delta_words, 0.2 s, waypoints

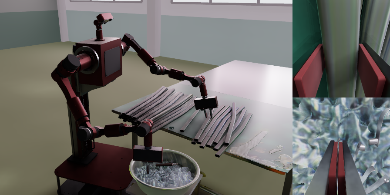R 11 919 1323, 1 100 0, 99 -1 -15, 1. L 462 837 1880, 25 96 -11, 88 -27 -40, 30. Camera 868, 0 34 94, 100 0 0

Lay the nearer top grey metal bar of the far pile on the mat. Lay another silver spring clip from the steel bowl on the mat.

R right 0 close 1 L close 30
